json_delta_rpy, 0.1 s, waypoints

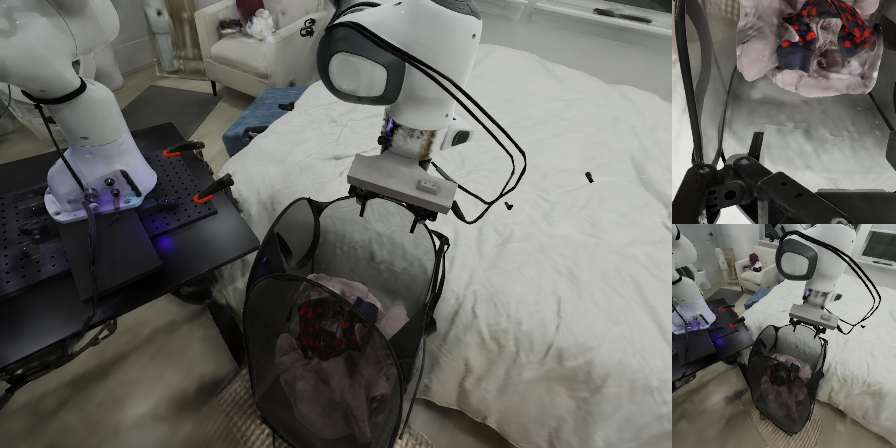R 342 -518 300, 2 0 -100, -51 86 -1, 88. Camera -7 -753 722, 47 49 -73, 78 -62 8

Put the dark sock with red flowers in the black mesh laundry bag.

{"arm": {"position": {"x": -5.3, "y": -0.6, "z": 57.2}, "rotation": {"roll": -0.1, "pitch": 1.3, "yaw": -0.4}}}
